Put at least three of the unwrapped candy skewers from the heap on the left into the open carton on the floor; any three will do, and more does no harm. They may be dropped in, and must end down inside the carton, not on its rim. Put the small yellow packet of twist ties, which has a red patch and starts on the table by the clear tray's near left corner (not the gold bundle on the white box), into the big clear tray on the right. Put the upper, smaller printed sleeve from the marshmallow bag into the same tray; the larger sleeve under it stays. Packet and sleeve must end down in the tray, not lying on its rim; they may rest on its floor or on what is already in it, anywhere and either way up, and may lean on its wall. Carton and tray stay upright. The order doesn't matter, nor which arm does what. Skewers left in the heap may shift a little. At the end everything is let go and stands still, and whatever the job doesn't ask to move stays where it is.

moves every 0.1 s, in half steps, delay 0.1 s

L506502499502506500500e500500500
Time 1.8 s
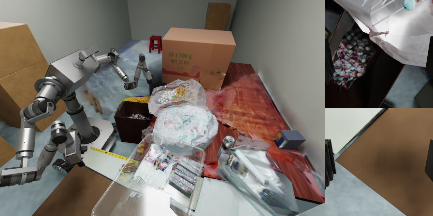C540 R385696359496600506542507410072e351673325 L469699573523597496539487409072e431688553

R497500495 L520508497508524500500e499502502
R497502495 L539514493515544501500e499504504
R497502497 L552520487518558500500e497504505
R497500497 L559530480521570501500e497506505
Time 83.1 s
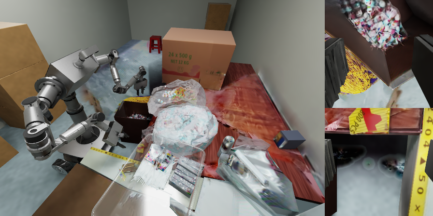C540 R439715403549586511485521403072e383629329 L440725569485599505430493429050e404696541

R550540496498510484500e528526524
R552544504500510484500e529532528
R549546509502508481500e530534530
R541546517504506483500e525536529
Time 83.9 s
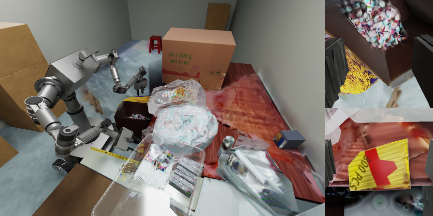C540 R458730406570571508481530407072e394641339 L440725569485599505430493429050e404696541

R501506506e503506503
hold
hold
hold
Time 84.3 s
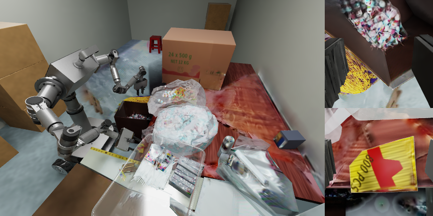C540 R459732407571570509481531407072e395643341 L440725569485599505430493429050e404696541

hold
R498500500499516502500
R496500501497530505500
R494500508499532504500
R496498507499532504500
R498500507499534506500
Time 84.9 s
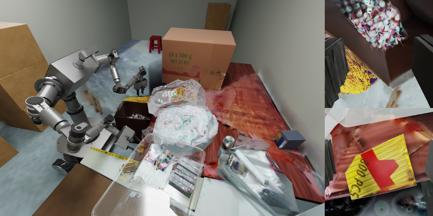C540 R458732407569572492461529413072e400646349 L440725569485599505430493429050e404696541

R497500505499534504500
R497500505499532504500
R497502505499534506500
R497502505499534506500
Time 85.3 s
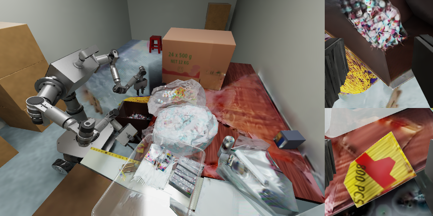C540 R458732407562574474438526426072e405650360 L440725569485599505430493429050e404696541

R498502507499532504500
R499502504499534504500
R499502504499534504500
R501502504499534504500
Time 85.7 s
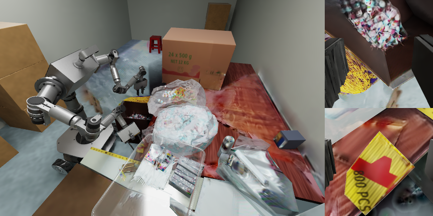C540 R458732407550576458420523445072e408654372 L440725569485599505430493429050e404696541

R501504504499534506500
R500504502499534506500
R500504502499534504500
R499502504499520502500
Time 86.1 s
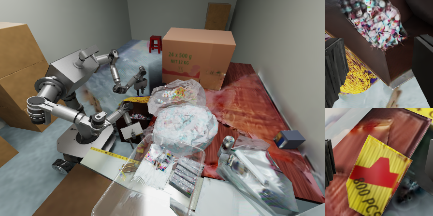C540 R458733407534577446407519468072e410656383 L440725569485599505430493429050e404696541

R499502504499518504500
R502504500499526504500
R502504500500522502500
R500500502500508502500
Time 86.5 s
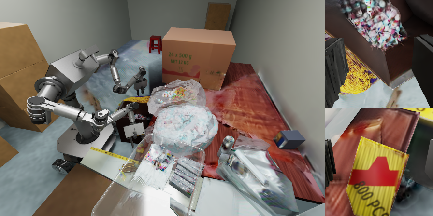C540 R458733407522578441403516484072e410657390 L440725569485599505430493429050e404696541

hold
hold
hold
R502508500
R504514501500502498500
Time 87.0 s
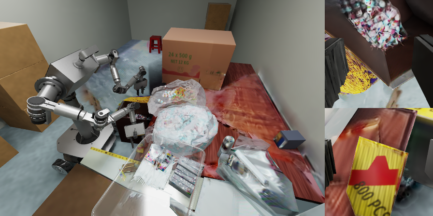C540 R458734407520578440402515487072e410657392 L440725569485599505430493429050e404696541

R502516501
R502510500
R501510498
R501510498
